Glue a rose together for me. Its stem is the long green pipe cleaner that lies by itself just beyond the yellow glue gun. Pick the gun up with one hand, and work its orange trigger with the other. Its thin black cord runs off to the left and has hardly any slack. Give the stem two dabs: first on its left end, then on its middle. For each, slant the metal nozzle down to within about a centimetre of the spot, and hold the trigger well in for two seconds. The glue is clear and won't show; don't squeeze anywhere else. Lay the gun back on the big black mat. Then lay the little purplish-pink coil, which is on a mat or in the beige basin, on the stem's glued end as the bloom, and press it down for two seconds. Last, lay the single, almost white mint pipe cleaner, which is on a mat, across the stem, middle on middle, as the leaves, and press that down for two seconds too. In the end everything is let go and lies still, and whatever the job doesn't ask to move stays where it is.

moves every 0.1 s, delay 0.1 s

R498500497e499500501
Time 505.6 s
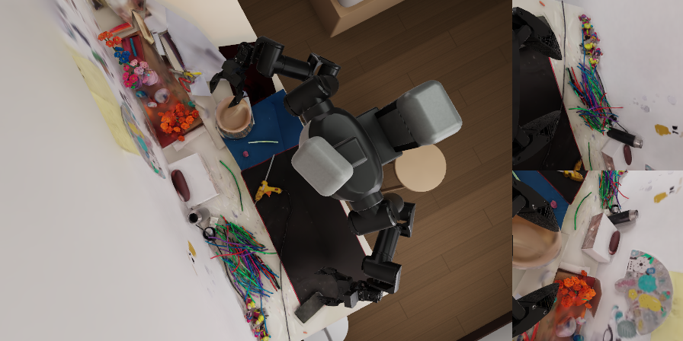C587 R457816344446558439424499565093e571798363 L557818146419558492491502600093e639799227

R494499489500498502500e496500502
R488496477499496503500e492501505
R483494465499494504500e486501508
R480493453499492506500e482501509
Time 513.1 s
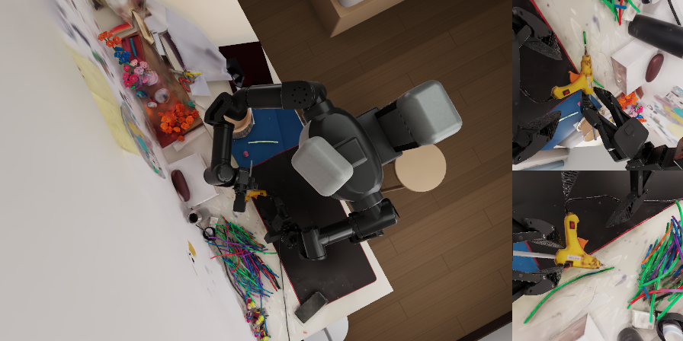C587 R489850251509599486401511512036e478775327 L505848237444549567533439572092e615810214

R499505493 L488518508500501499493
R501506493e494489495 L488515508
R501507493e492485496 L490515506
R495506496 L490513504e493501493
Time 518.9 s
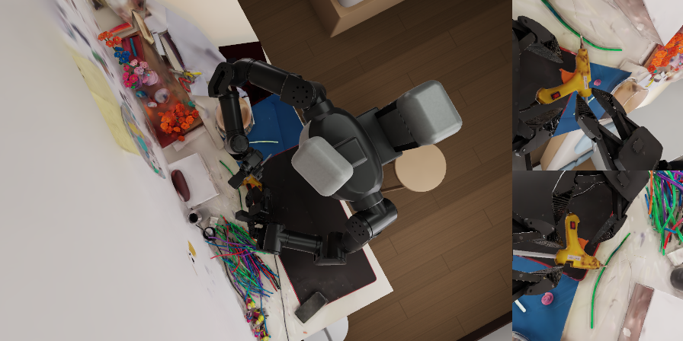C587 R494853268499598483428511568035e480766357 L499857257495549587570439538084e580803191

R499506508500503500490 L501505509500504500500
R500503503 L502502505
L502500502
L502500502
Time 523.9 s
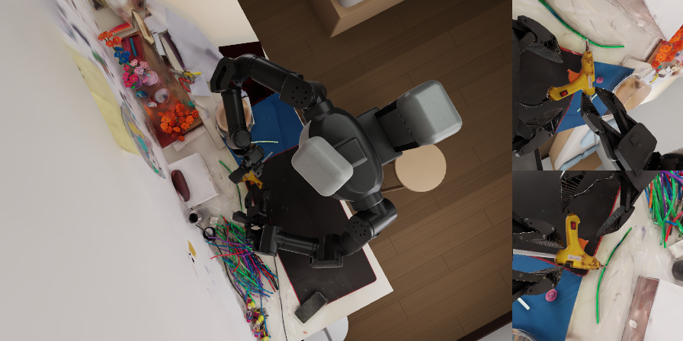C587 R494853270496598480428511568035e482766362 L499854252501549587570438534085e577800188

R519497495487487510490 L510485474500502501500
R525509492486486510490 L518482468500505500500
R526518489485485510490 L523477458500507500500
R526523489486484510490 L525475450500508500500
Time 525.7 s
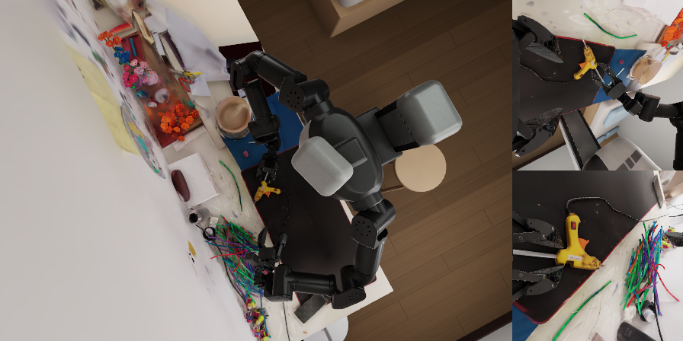C587 R508870256483570431403499524035e495777370 L519833210518549585576438520085e587778163

R502501501
hold
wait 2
R501501501500499500514
R502501501500499500514
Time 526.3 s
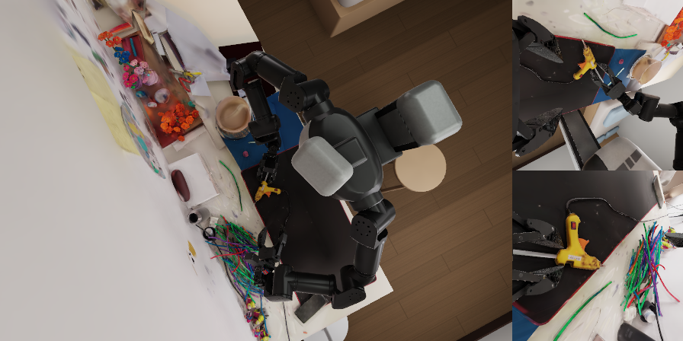C587 R509870256483570431403500523035e495777370 L519833211518549585576438519085e587778163

R501493503501500500512
R500484504500500500506
R498476504
R497474506
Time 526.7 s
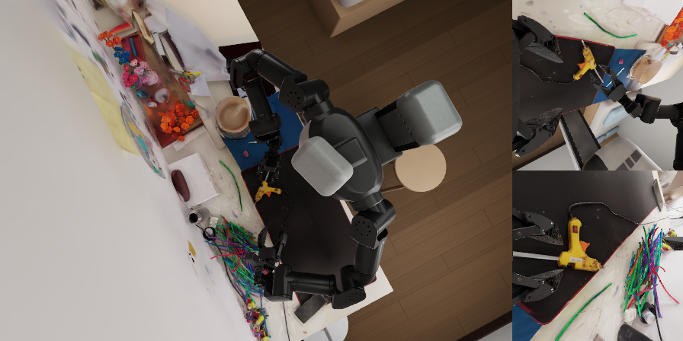C587 R510868257484571431403500523047e495776371 L519833211518549585576438519085e587778163

R491482511502499501500
R484491515505497501500
R473495526509495500500
R466494534511494500500
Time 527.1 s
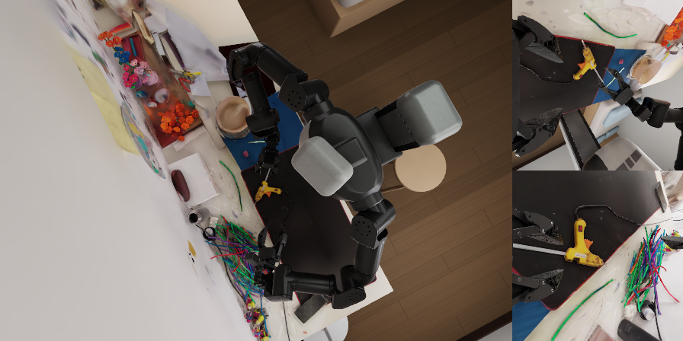C587 R508862265488576436402500519048e494767377 L519833211518549585576438519085e587778163

R458493540513493501500
R458493541514492500500
R458492536513494500500
R462493532511495501500
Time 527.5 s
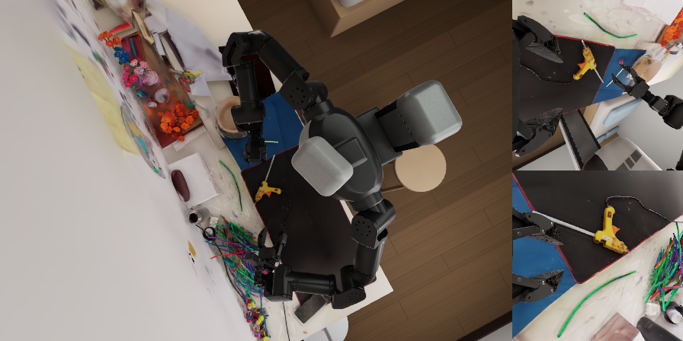C587 R495862283497588452400501507048e494756382 L519833211518549585576438519085e587778163

R471495522507496501500
R479496515505497501500
R488497507
R492497501
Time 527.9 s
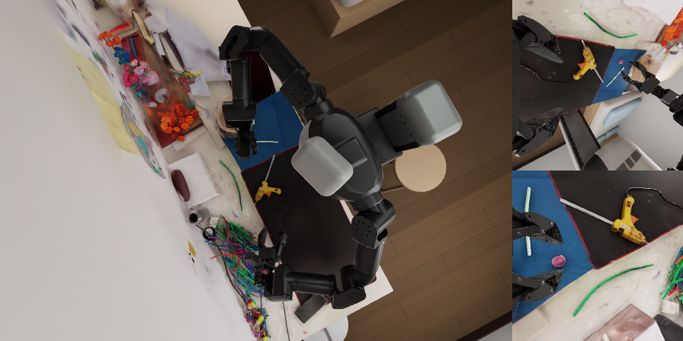C587 R487861292500592462400501502048e493751383 L519833211518549585576438519085e587778163

R496498499
R496498499
R496498499
R497499500
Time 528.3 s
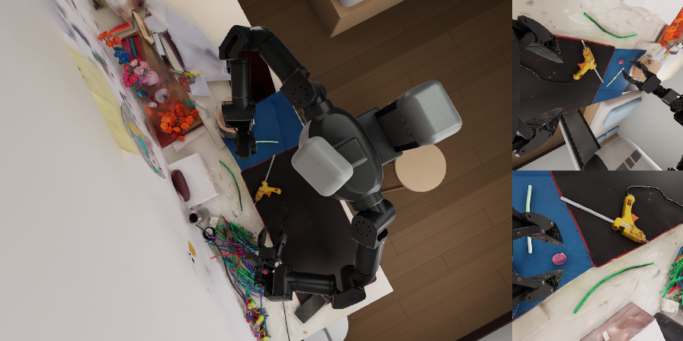C587 R486861292500592462400501501048e493751383 L519833211518549585576438519085e587778163

R498499500
hold
hold
hold
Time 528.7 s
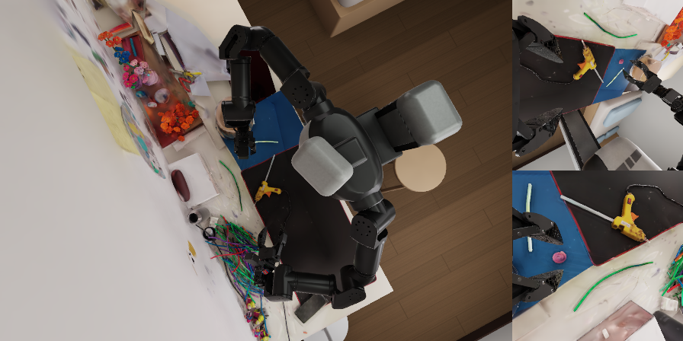C587 R485860292500592462400500502048e493751383 L519833211518549585576438519085e587778163

hold
R500508500499501500500
R499516500
R503520504
R504517501
R503516501
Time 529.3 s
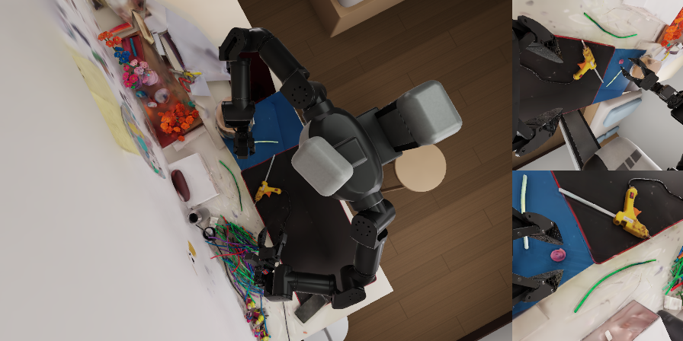C587 R484865292499592461400500503048e493753383 L519833211518549585576438519085e587778163

R503515501
R504510501500500499469
R504504501500500499469
R503502501501500500477
